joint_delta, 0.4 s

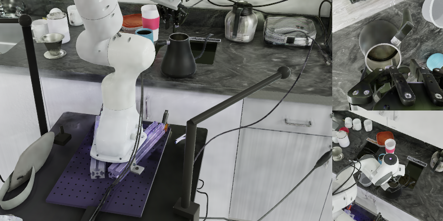R joints -7 -27 -10 -151 3 131 3, 404 -96 188, 15 8 -99, 36 92 13, 32. Camera -1092 -395 807, 81 17 -56, 21 -98 0

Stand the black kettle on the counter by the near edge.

R510548496472512580491498
